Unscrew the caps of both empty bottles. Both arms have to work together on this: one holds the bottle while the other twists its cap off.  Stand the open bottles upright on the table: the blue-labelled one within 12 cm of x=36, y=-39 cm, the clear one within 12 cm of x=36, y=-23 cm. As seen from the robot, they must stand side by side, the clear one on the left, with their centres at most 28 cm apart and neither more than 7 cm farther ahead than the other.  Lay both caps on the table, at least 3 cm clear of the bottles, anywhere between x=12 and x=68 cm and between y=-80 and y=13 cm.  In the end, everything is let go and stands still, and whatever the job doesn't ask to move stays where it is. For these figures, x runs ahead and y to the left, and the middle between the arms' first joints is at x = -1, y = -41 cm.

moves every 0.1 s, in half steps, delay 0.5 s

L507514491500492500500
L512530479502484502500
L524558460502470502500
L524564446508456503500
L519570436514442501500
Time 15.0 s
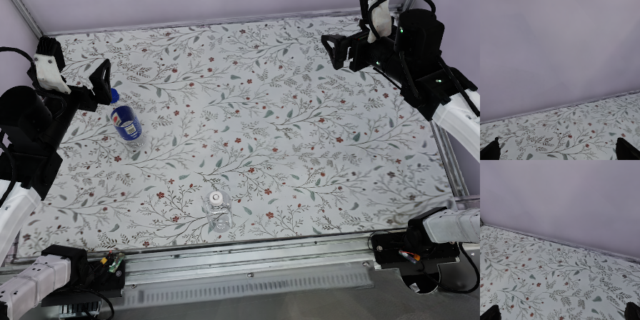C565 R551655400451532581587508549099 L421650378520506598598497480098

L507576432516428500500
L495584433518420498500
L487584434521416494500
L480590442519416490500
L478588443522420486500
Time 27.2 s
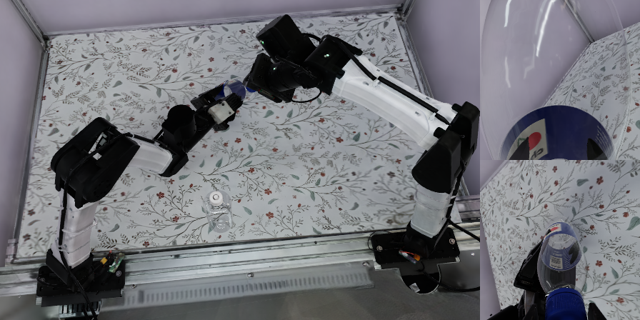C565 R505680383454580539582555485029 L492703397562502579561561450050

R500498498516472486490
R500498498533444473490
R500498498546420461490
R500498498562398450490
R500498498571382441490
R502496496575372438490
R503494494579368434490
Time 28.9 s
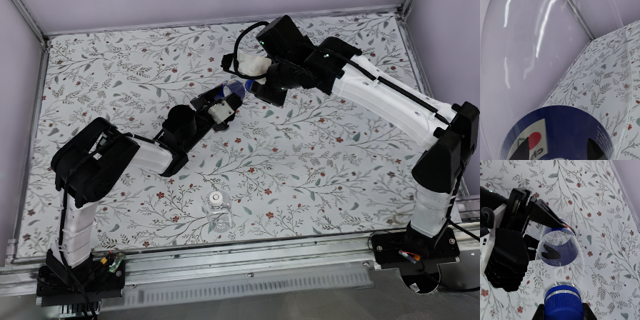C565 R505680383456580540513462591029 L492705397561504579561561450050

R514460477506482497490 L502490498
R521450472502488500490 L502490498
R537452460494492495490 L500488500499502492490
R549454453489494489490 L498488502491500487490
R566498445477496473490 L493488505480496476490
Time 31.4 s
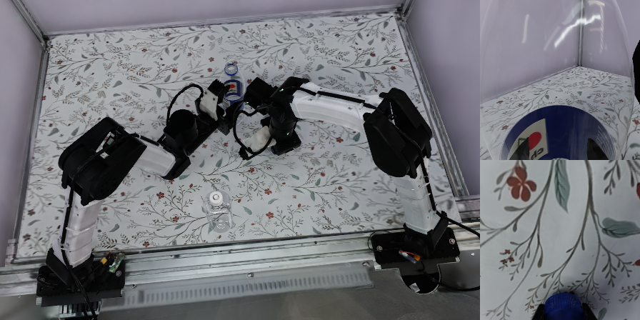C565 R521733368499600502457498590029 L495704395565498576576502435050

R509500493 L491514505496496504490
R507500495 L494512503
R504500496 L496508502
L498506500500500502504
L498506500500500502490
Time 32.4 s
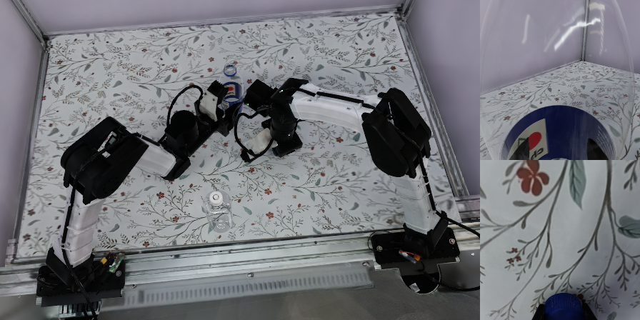C565 R523734367501600500455501590029 L493708396563502578578500437050

L498504500
R498498502 L500504498
R498496502 L500506498
R498496502 L500504498
R498496502 L500506498
R498496502 L500504498
R498496502 L500504498
R498496502 L500504498
R498496502502500502540 L500502498498500500540
R498496502502502502540 L500498498498500500540
R498496502502502502540 L500496500500500500538
R498498502500500500533 L502486500502500498511
R498476500500502502528 L490478485502500496507
R498454498502502504514 L475476467
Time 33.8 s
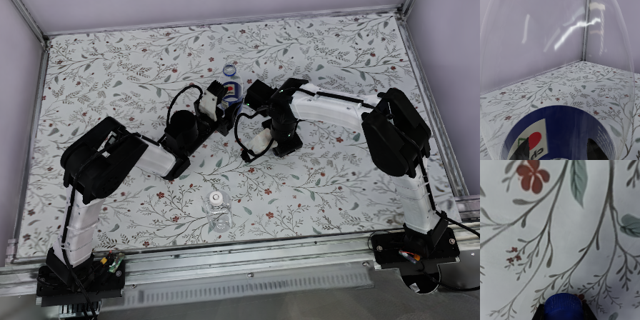C565 R523735367501600499456501590033 L493708396563502578578500437055

R491416489502510520500 L451466436504500496500
R488380479504516537500 L436428419511500493500
R476362459503524567500 L419378407521500496500
R472366443497530588500 L410350404524500503500
R461400431485528603500 L399340413523500529500
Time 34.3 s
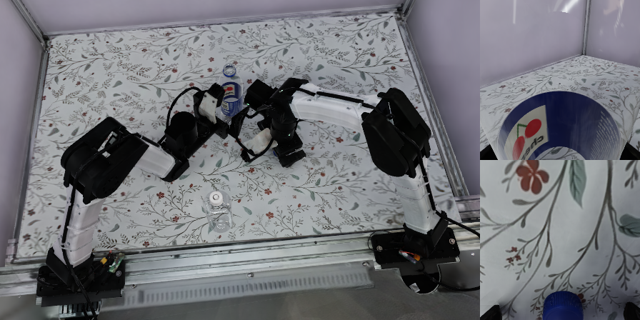C565 R523734367501600499456501590098 L492713395562508578578500437097

R443424436478524612500 L394352420517500552500
R428444438467512617500 L396380439505504581500
R420446437463500621500 L395422445491508604500
R414442435457484620500 L400474457471514622500
R415436431457472620500 L400490461459518634500
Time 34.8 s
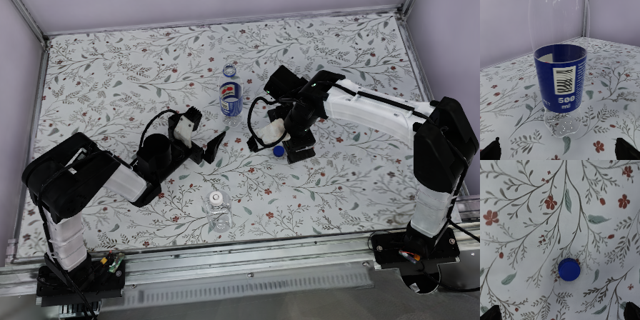C565 R524713360470595503469488594098 L473707375560515578578507438097

R418436425458456614500 L394482456455528634500
R424444419458446608500 L391464450454538630500
R435464417462438594500 L399466451454544614500
R441478409467434585500 L411488452451544599500
R453484409476440570500 L439522453454538574500
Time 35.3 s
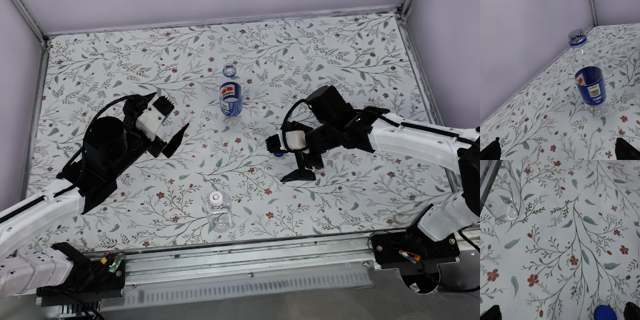C565 R517711347421560487482497598098 L455684370548536580568543440097

R463492410484446559500 L463536454462532550500
R480492419491456545500 L480520462477522528500
R495486433496466534500 L491494475491514511500
R503474452501476526500 L499476488500508502500
R505460472506486521500 L505470494504504498500
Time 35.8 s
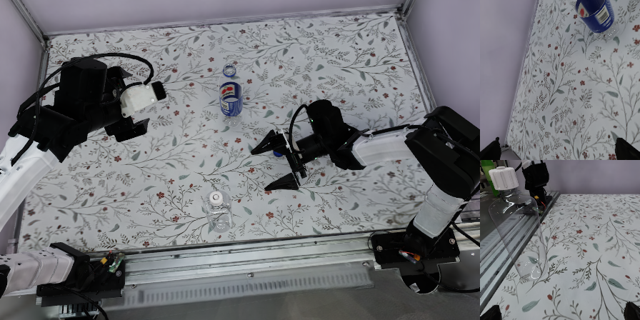C565 R506710342408520465466506594098 L439675370525574562523558422097

R504468480506490515500 L506466499507504495500
R504482484503494508500 L508466501507502495500
R504490484503494506500 L508470501507502495500
R501494488502496504500 L506480499505502494500
R501498490 L505490494
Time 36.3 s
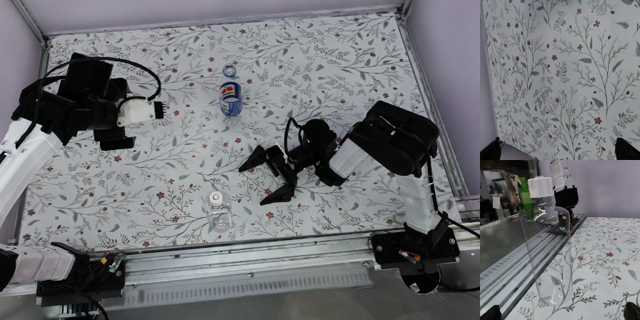C565 R503711334413503450450505587098 L436681365519585549508549413097

R501504494 L503494494
R502506498 L502496496
R502508500
R502508500
R502508500
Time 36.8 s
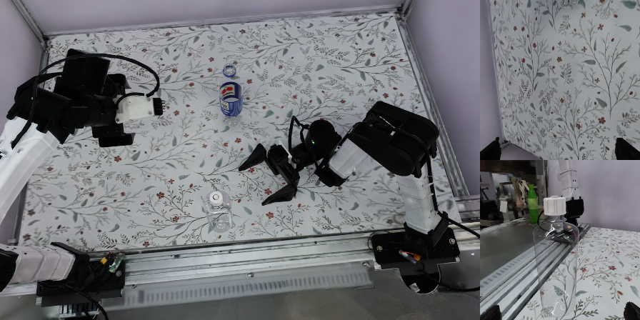C565 R503708332415500447447500585098 L437678365520583551508551414097

R500506500
hold
hold
hold
R492508495
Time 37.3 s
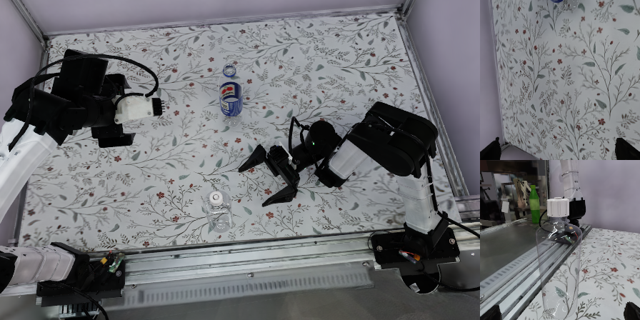C565 R503708331415500447447501585098 L437677365521583552508551415097

R485516488
R468528478
R455532473
R437532471504502504500
R424526474507506507500
R418518477511508511500
R418514477511510511500
R423506484509510511500
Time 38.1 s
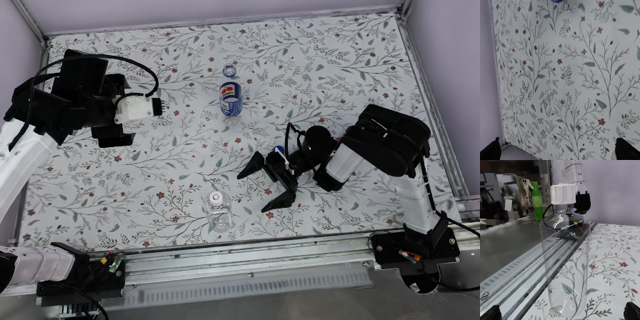C565 R501714327417502445445507583098 L437677365521583552508551415097

R431502489509510511500
R444494496507510511500
R455490503507510509500
R469488509505510507500
R476488514505508507500
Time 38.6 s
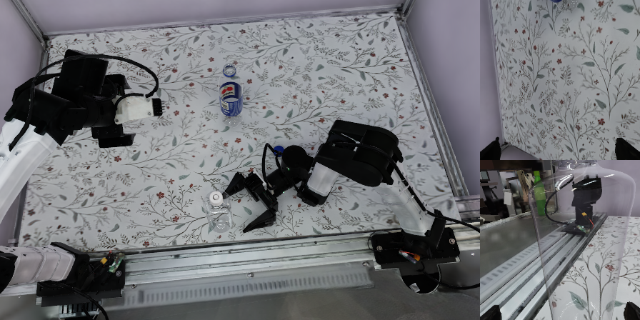C565 R489722318418503443443507582098 L437677365521583552508551415097

R482486514505506507500
R483486512505506509500
R485486512505504509500
R485486512505504509500
R487486509505504509500
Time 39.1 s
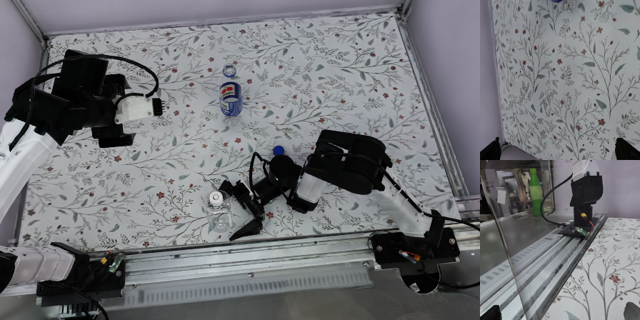C565 R484723315417502445445505583098 L437677365521583552508551415097

R493490507503504506500
R498494504
R500494502
R500496500
hold
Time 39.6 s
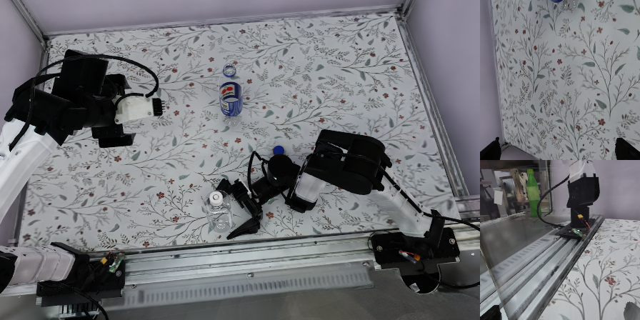C565 R482722316416501446446503584098 L437677365521583552508551415097

hold
hold
hold
R500500498500498498460 L498500500500500500460
R500500498500500498460 L498500500500500500460
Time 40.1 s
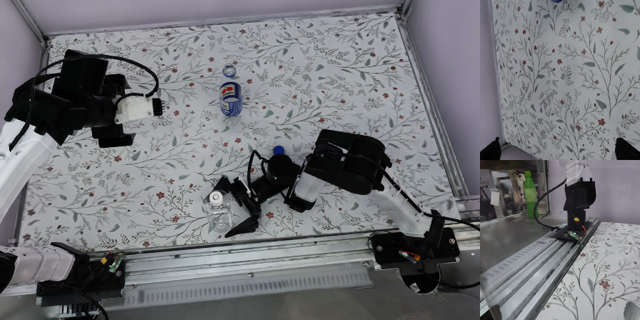C565 R482721317415501447447502585098 L437677365521583552508551415097

R500500500500500498461 L500500500500500500465
R500500500500500498486 L500500500500500500490
R500500498500498498491 L500500500500500500494
R500500498500498498494
R500500498500498498494
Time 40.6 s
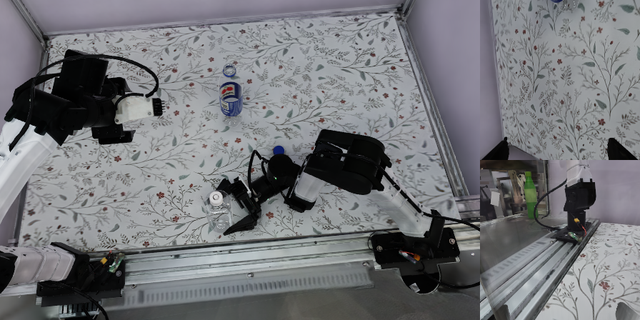C565 R482721317415500447447501585060 L437677365521583552508551415059

R500500500498500498494
R497482506500502498504
R495462510500504500500
R480442538508518505500
R465422567515532512500
R444424607524548517500
R429430637530560517500
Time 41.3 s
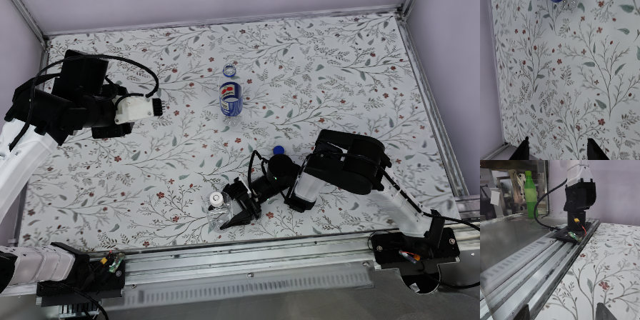C565 R482721317415501447447501585052 L437677365521583552508551415050

R420450660537570516500
R422464669537574514500
R424476669539574510500
R423492671539574508500
R427518673538572502500
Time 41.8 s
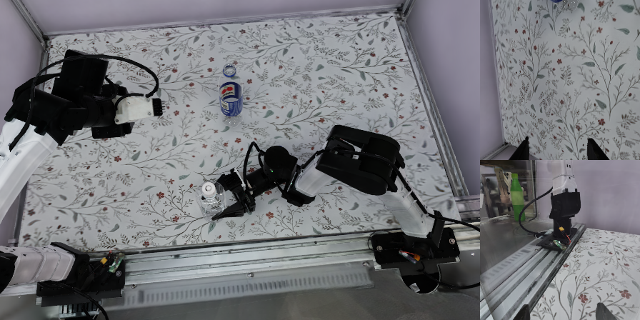C565 R475712326408501460460492591052 L437677365521583552508551415050

R431532676537572496500
R437534670535570494500
R442526667535568494500
R454522646531560493500
R464526631527554493500
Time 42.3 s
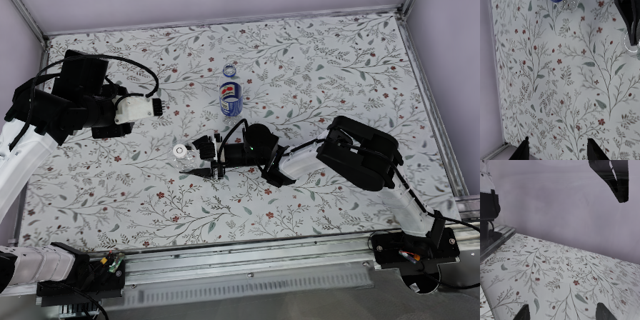C565 R458705353400497498499467594052 L437677365521583552508551415050

R481528601519542494500
R489526579513532495500
R502520553506522497500
R506508537504514500500
R509498525504510504500
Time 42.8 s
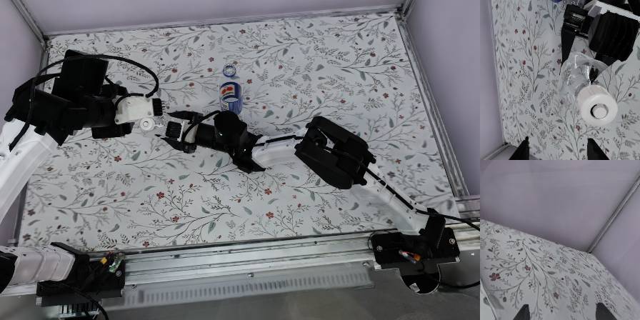C565 R444709378405498532528448581052 L437677365521583552508551415050

R508492521503508506500
R508490521503506508500
R508490519503506508500
R506490517503504508500
R507490513501502508500
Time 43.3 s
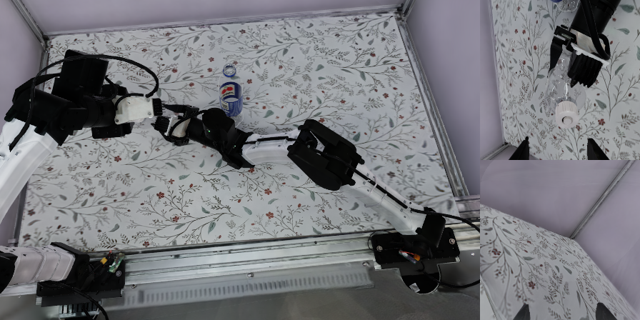C565 R442714386409501542534443575052 L437677365521583552508551415050

R503488506501502508500
R500486500501500506500
R498488496
R498494496
R498498496
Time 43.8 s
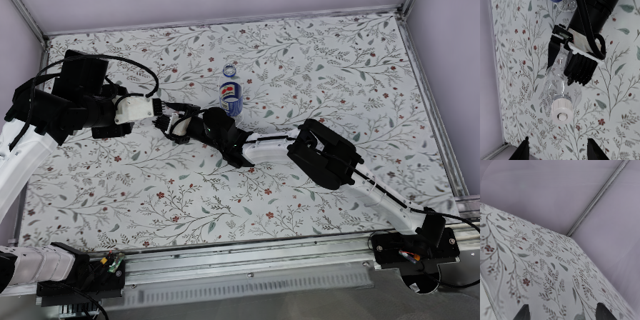C565 R443715388410500544536442573052 L437677365521583552508551415050

hold
hold
hold
L500506504
L501512508
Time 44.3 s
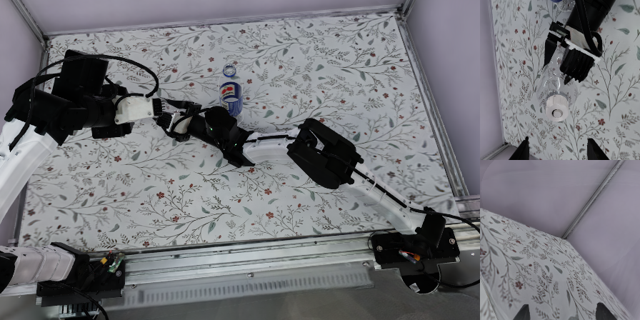C565 R443713389411497545538442572052 L437677365521583552508551415050

L504524517
L505532525
L509542533
L510548539
L510544539
L510536535
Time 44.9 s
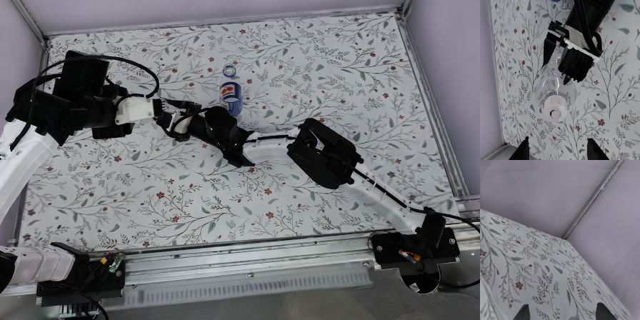C565 R443713389411497545538443572052 L437679365521583552508551415050

L507522529
L506516523
L504508517
L503508510
L501506508
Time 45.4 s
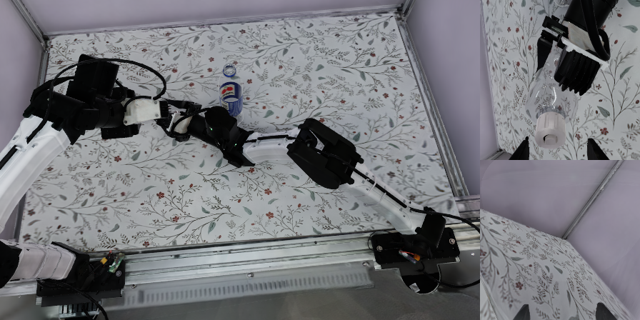C565 R443713389411497545538443572052 L438687370521584551508550414050

L499506506
L500508504
L500508504
L500508504
L500504502
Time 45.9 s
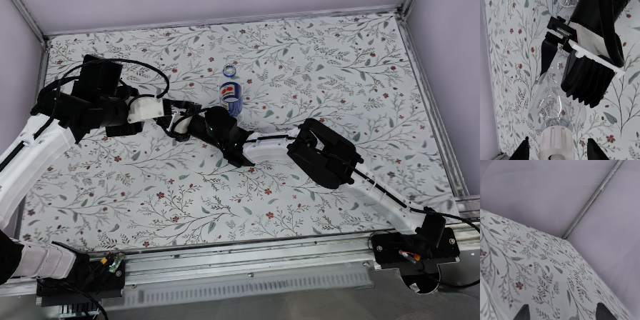C565 R443713389411497545538443573052 L439688372521582552508552415050

hold
hold
hold
L502498498500500500469
L502500498500500500469
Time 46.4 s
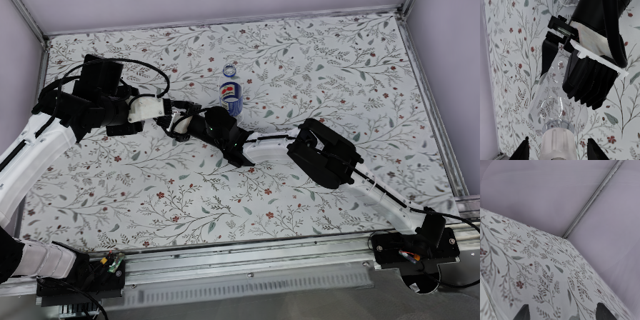C565 R443713389411498545538443573052 L439689373521583552508551415050

L502500500500500500480
L502500500500500500493
L500500500500500500493
L500498500500500500493
L500500498495486491490
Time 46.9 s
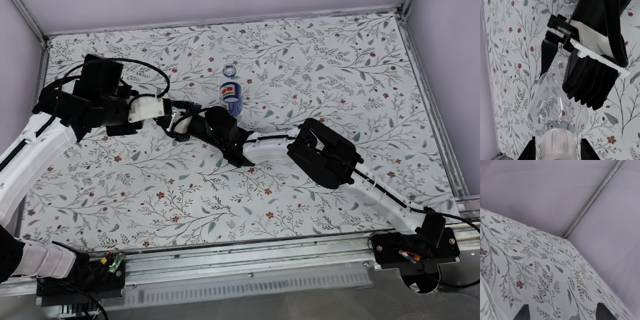C565 R443713389411498545538443573052 L439689373521583552508551415026

L500498500492470481490
L500498498484442462490
L500498498477418447490
L500498498471394433490
L500498498468378422490
L498496498465368416490
L498494498463364414490
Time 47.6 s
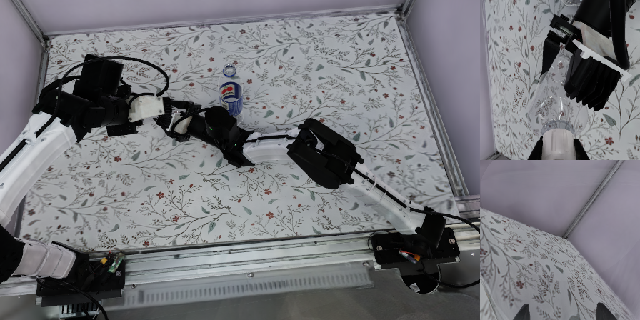C565 R443713389411498545538443573052 L439689373521583552518549415026

L496492498463360412490
L496490496463360412490
L496490496463362414490
L496490498465366416490
R498494500 L496488498468380424490
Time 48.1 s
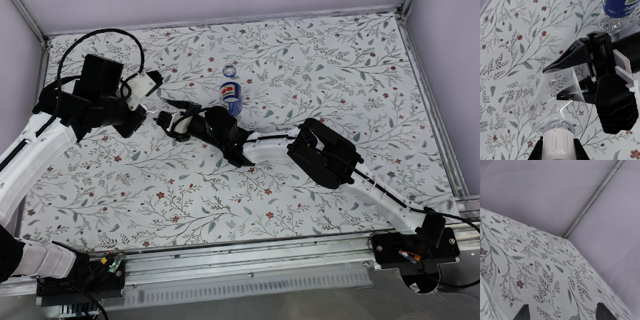C565 R443713389411498545538443573053 L439690372521583551581515443026

R498490500 L496488498473392433490
R496488498 L496486496479416448490
R496488498 L497484494484436460490
R496488498 L493478491491458475490
R498488500 L491472487496474485490
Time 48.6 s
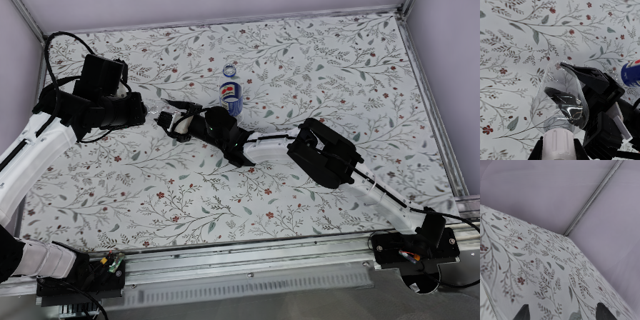C565 R444715389411499545537443573053 L439690372521584550593466517026

R496488498 L490460479499486492490
R498490500 L487448472500490496490
R500488502495504506500 L474450463494492499490
R500490504489506507500 L464456456490490503490
R502490504477514512500 L443498446473486511490
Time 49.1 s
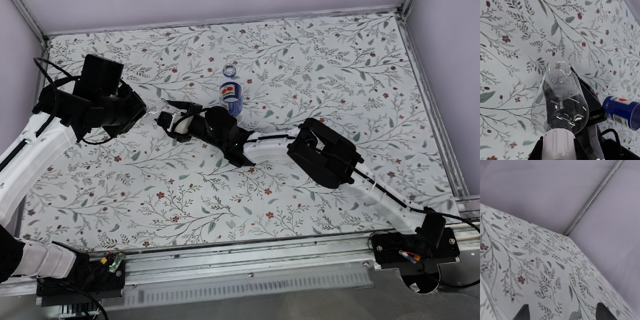C565 R444715389411499545537443573053 L439690372522584550570451551026

R500490504464518516500 L428534438460482516490
R500488504455524523500 L420580437448478521490
R500488504447528526500 L422612439441478522490
R503492508444532530500 L434646445437480521490
R505496511442534532500 L441662445440482520490
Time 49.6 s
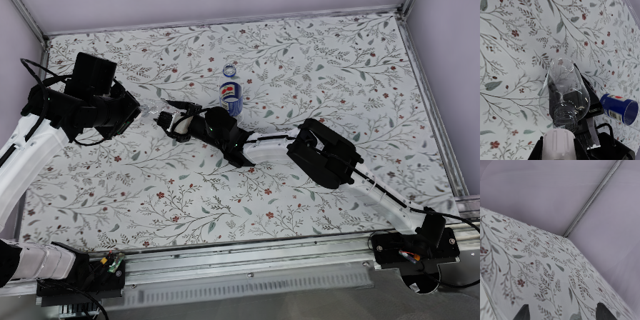C565 R443714389411498546539444573053 L437686368521586547568453555026

R507512513446532532500 L456652459450486517490
R508528515450532531500 L467638472464490512490
R509546513461524522500 L479614490479492510490
R509570513471518511500 L484598496487494507490
R509590509478512500500 L490570503495494506490
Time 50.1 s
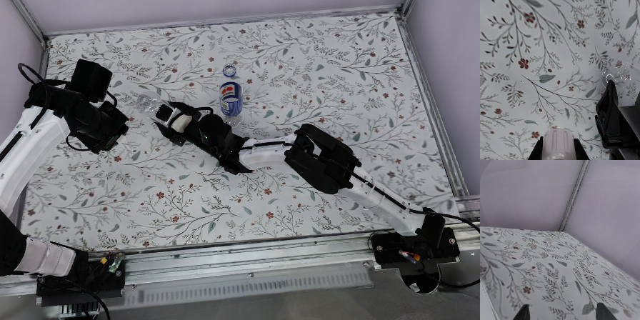C565 R443713388419498558557473578053 L424706358507598516564483575026

R507600507485508492500 L489552505500496504490
R506590505489506491500 L490532503500496504490
R504572502491504493500 L490520501500496504490
R502556500493504493500 L490512497497496506490
R502548500494504495500 L489508493495496506490
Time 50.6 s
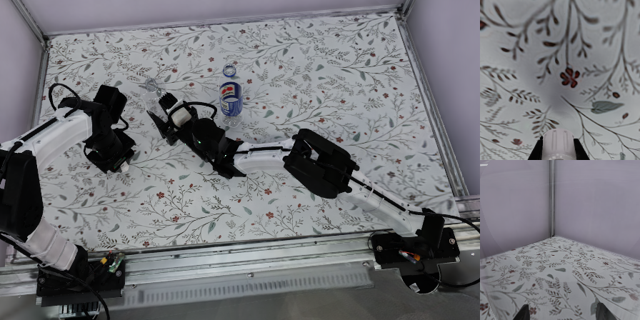C565 R443710390427495568568498573053 L421730354502600498563501578026

R502548500495502493500 L487506489495496506490
R502550498495502493500 L487504489495496506490
R502552498493502493500 L487504489495496506490
R502548498495502493500 L487504487495496506490
R502536498495502493500 L487504487495496506490
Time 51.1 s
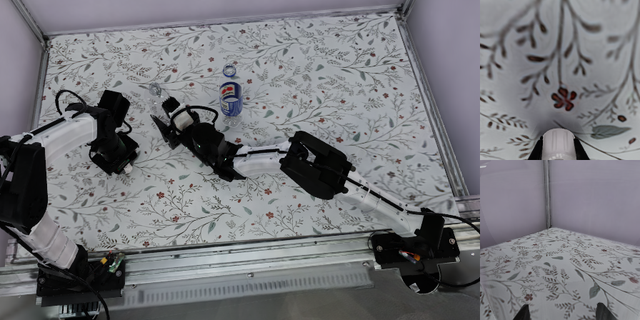C565 R444716390428498569569499572053 L421734356503600500562499578026

R500518500 L489504489495496506490
L489504491495498506490
L489504491495498506490
L489504491495500506490
L489504491495500506490
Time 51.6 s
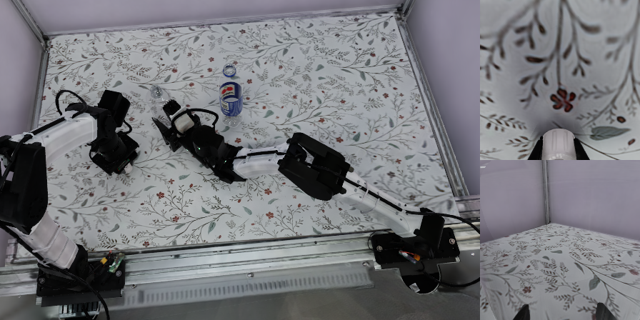C565 R444722390429501570570499571053 L421734356503600500562499578026

R500502500500500498540 L491500491495500506524
R500502500500500498540 L491498491495500506524
R500500500500500498535 L493496493498500504519
R500498500500500500508 L504492502
R513494489502500500505 L506476503
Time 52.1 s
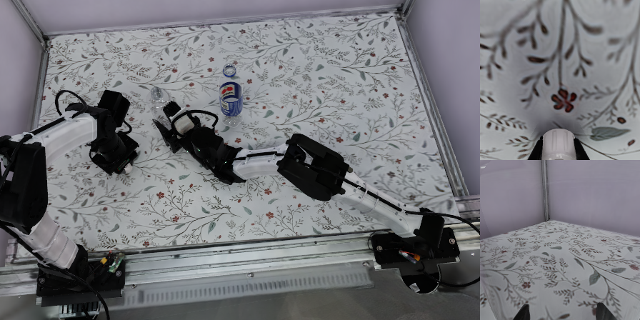C565 R444721390429501570570500571053 L421734356503600500561499579026

R525490476 L506460503
R547482453 L504428496
R563456436 L504396496
R571418423505498509500 L507366495509502495500
R573402419507498511500 L507354487511502493500
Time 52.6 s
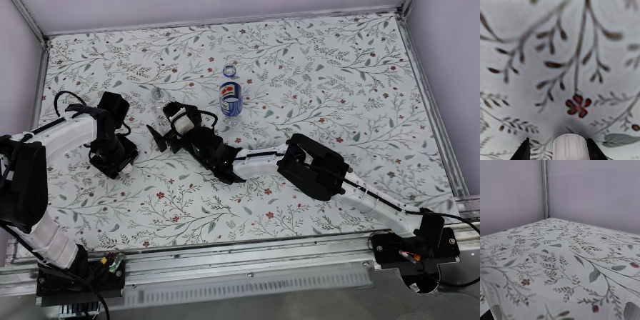C565 R444722390429503570570499571097 L419734354499600498561502579048

R563388434508500515500 L505370470507502493500
R556382448510502517500 L502390458503502494500
R540396468508502517500 L504420462501502494500
R532420479507502513500 L505438472503502494500
R521446490505502509500 L509454489505502492500
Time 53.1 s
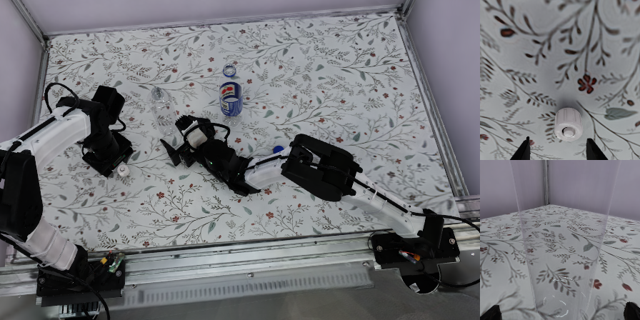C565 R456726378429510569569497572098 L418721352497600497560504580048

R517466496505502507500 L512462501507502493500
R512474497504502504500 L515466510509502491500
R513474495504500504500 L516468516511502491500
R511474495504500504500 L516468518513502491500
R511474495504500504500 L516468518513502491500
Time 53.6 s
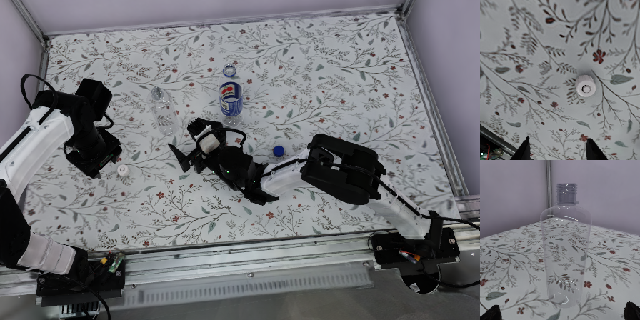C565 R462712371428505570570499572098 L416710344497600494560507579048

R508472497505500507500 L516472516511502491500
R504472498505500507500 L513482509507502493500
R502482498 L510494501503502494500
R500494498 L508500499
R500504500 L504502498
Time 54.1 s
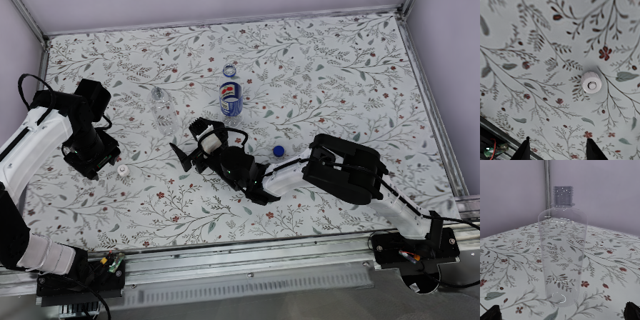C565 R463712371429505570570499571098 L416708344497600495560506580048

R500508500
R500506500
R500508500
R500508500
R500506500
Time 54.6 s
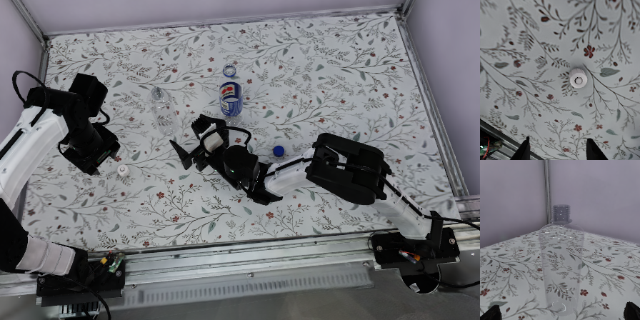C565 R463708371429501570570500571098 L417706345500600498560501580048

R500506500
R500506500
R500506500
R500506500
R500506500
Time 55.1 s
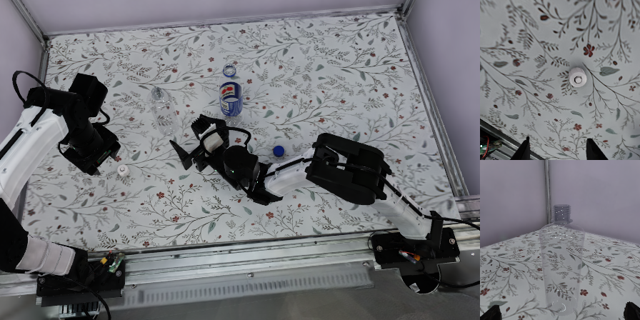C565 R463708371429501570570499571098 L417706345500600498560501580048

R500506500
R500506500
R500506500
R500506500
R500506500
